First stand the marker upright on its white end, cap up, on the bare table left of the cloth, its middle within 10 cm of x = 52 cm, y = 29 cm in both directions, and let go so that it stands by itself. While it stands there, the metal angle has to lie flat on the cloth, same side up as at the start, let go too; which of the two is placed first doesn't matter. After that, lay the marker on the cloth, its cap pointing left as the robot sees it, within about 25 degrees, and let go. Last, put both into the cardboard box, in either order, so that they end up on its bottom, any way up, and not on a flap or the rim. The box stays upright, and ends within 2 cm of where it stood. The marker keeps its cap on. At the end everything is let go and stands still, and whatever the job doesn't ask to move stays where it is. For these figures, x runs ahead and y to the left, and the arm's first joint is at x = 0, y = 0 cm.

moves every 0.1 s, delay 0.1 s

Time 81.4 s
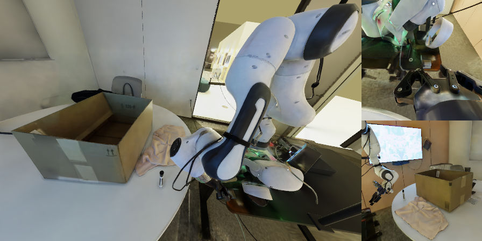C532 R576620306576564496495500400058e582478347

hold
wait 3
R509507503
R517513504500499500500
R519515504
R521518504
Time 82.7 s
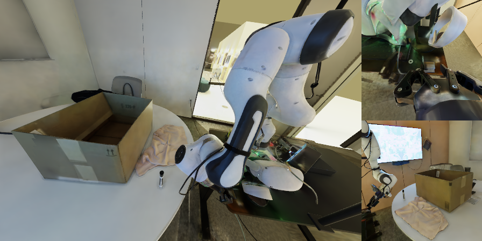C532 R583627307578563497496500400058e580481345

R508509501
R507510501
R506511501
R505510501
R505508501
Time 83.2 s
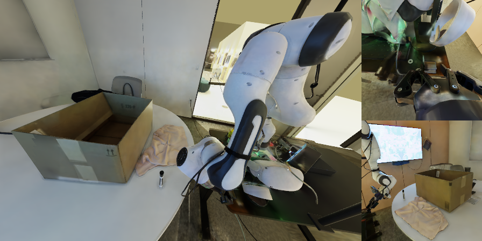C532 R585630308578563498497501400058e579482344

R504505500
R503503500
R503502500
R503502500500500502460
R503502500500500502460
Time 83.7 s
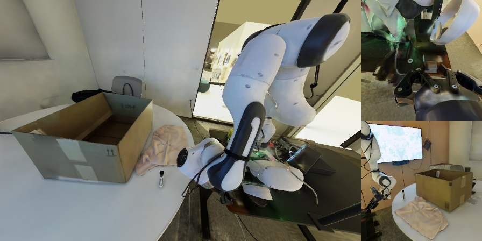C532 R585631308577563498497500400057e578483344

R504501501500500501460
R503501503500499501460
R503502504500500501461
R502502503500500501461
R501502503500500501461
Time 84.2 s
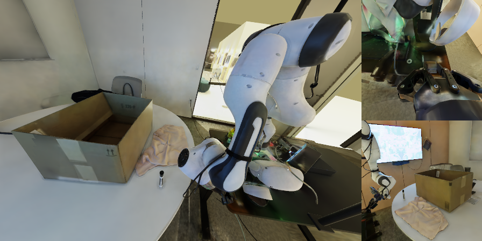C532 R586631307577564497497500400039e579483344

R500502502
R500502502
R499501501
R499501501
R499501501
R499501501
R499501501
R499501501
R499501501
R499501501
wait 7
R493489502
R487476504501499500490
R473458511501496500490
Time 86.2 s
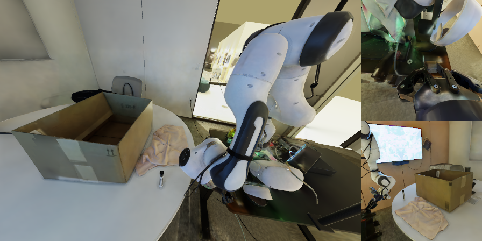C532 R586631307576564497497500400039e580482344

R461441519501493500490
R456439528501490499490
R455445533501488499490
R459455536501486498490
R471469529502489497490
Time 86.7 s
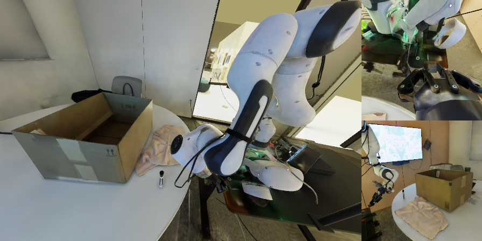C532 R576619313575566502504499400039e584476348

R474479532502488497490
R474486537502485497490
R471488544502483496490
R475489535502486496490
R473490536502486496490
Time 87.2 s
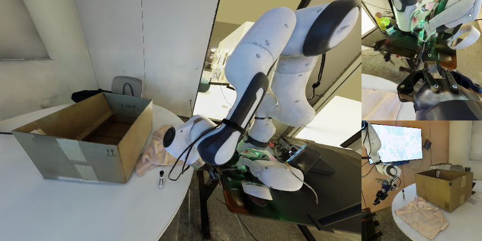C532 R566613325572567516522499403039e585475350

R471492539503485496490
R468493545503483497490
R473493536503487497490
R473493537503487496490
R471492540503485496490
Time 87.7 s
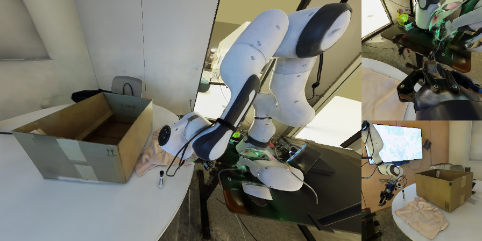C532 R559614337569567527538499408039e583476351

R468492546504483497490
R473491537504487497490
R472491538504487497490
R470492541503486497490
R467492546504484498490
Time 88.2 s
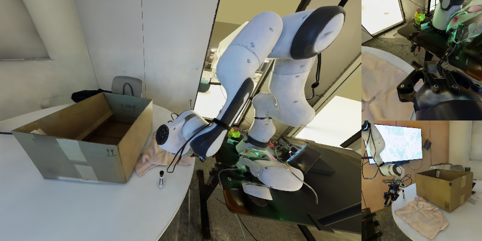C532 R552614350562567541555499417039e582477352

R472493538503488498490
R470494539503487498490
R468495541503486499490
R464496546503484500490
R470496537503488500490
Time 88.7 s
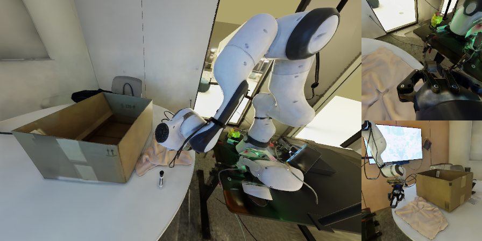C532 R545614363555566552570498428039e581477353

R470496539503487500490
R469496542503486500490
R467496547503484500490
R474495539503488500490
R474495541503487500490
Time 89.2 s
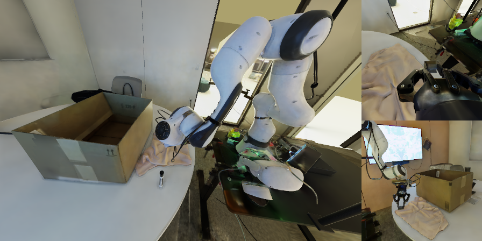C532 R536614374545566560581499441039e580478354

R472495543503486500490
R469495548503484500490
R475494540503488500490
R475494541502487500490
R472494543503486501490
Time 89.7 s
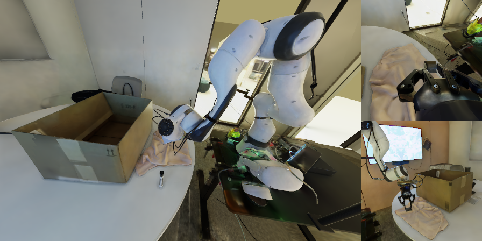C532 R528616388533566568590498457039e579478357

R469494548503484501490
R475493541503488501490
R474499540503489501490
R471504540503488501490
R467509543503487501490
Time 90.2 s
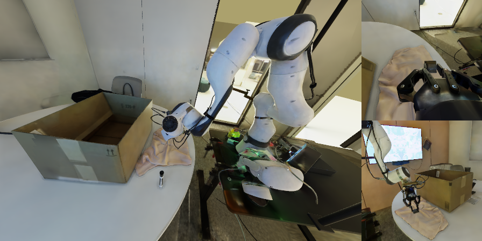C532 R521617400521566572596499473039e579478360

R473508537503490500490
R474514533503493500490
R472517529504495501490
R469518527504495501490
R469517526505496501490
